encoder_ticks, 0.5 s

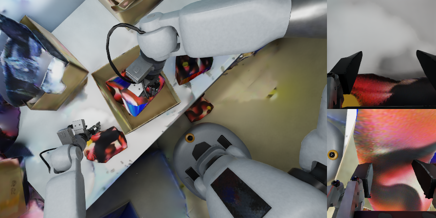R joints -120 -68 77 83 71 -20 -54, 507 -3 292, -5 38 -92, 99 13 0, 51. L joints 146 42 -83 -73 -92 34 9, 619 321 88, 34 -19 -92, -48 -88 0, 73. Camera 372 -6 926, 5 -1 -100, -69 -72 -3
682,1274,2927,2990,2852,1824,1430,51,3714,2529,1101,1213,999,2432,2154,73

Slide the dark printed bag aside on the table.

682,1274,2927,2990,2852,1825,1430,11,3694,2558,1166,1220,921,2406,2119,74
